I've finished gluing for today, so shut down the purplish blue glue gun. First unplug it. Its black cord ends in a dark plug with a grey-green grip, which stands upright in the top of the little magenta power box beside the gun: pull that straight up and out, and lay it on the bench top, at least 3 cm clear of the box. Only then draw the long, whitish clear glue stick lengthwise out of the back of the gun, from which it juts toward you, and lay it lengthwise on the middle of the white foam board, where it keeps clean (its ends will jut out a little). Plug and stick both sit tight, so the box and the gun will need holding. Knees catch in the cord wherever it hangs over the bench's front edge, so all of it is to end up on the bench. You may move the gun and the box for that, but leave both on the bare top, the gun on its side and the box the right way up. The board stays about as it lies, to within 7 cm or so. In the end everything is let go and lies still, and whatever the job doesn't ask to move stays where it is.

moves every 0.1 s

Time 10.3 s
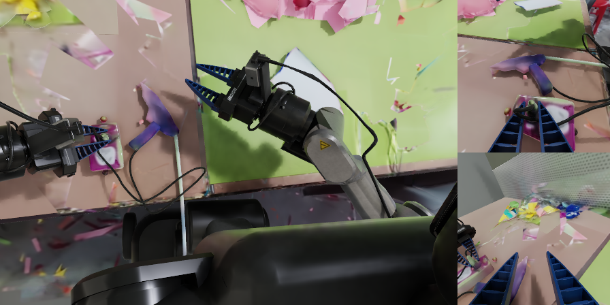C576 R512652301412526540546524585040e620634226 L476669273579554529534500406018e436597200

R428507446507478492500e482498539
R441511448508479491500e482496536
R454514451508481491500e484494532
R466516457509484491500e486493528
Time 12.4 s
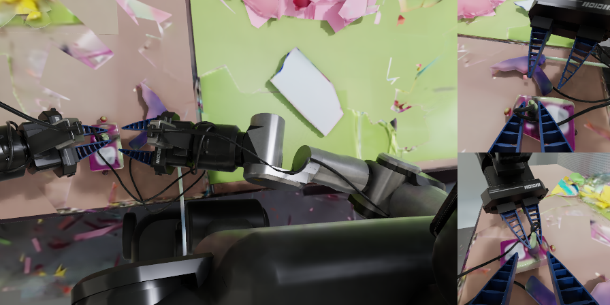C576 R483665271410543509510500599040e609631247 L476669273579554529534500406018e436597200

R489509500500501500500
R488509500
R488510500
R490510500
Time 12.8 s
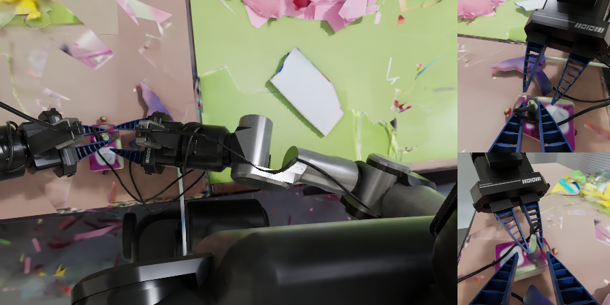C576 R478669272410543510511500599040e605631247 L476669273579554529534500406018e436597200

R493507499
R496506499e497496508
R497507500e498496509
R498508501
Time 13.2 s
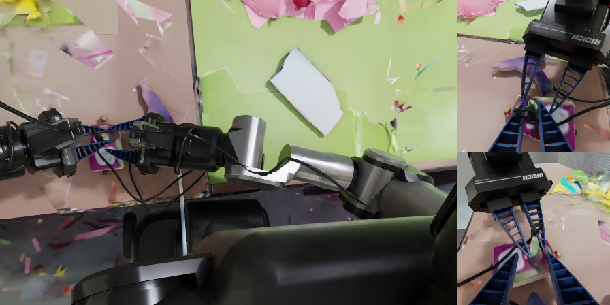C576 R476671272410542510511500599040e603630249 L476669273579554529534500406018e436596200

R500506501 L500496500
R499501499 L500492500
L500490500
L501489501
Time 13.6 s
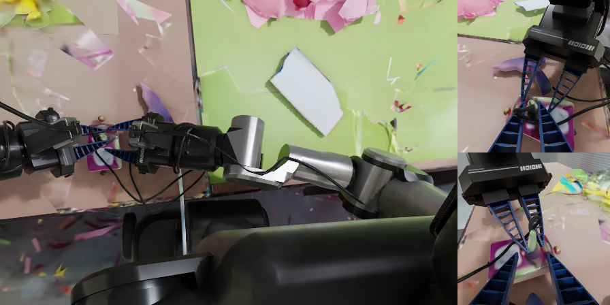C576 R475671272410542510511500599040e602630249 L475667273578555528534500406018e436595200

R501503499 L502485501
R502504500 L503482502
R502504500e502497506 L503484502
R503495499e505497506 L501491499
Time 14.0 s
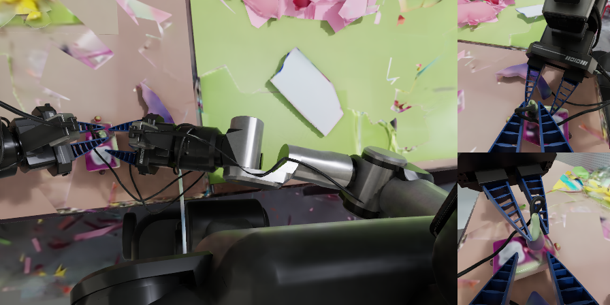C576 R476672272410543510511500599040e602629250 L476662273579555529534500406018e435592199

R506488500 L501491499
R507486500 L501490500
R506485501 L501491500
R506487501 L501491500
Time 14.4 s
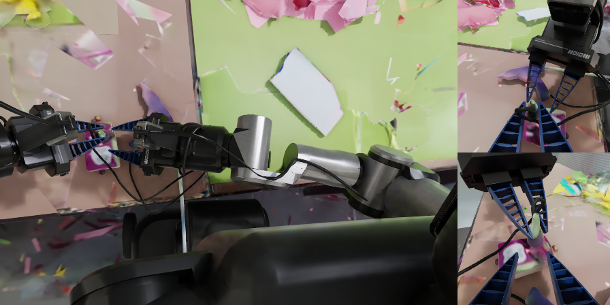C576 R478667271410543509510499599040e606629251 L476658273579554528534500406018e434589198

R506487501 L500491500
R507487501 L500491500
R507486501 L501490499
R507486501e509496507 L501490499
